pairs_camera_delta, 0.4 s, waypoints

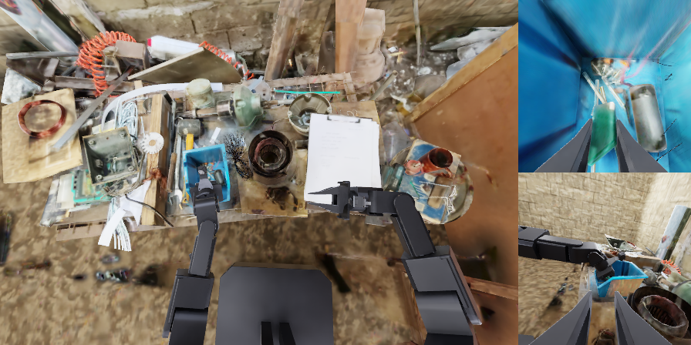R 145 71 639, -100 -5 2, 5 -100 8, 22. L -190 41 862, -19 -39 90, 98 -14 14, 24. Camera 885, 0 -25 -97

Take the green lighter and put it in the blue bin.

R: position x=-1 y=+1 z=+1 rotation rx=-0.1 ry=+0.1 rz=+0.0 grip=-1 | L: position x=+4 y=-3 z=-2 rotation rx=+0.1 ry=+0.7 rz=+0.1 grip=-24
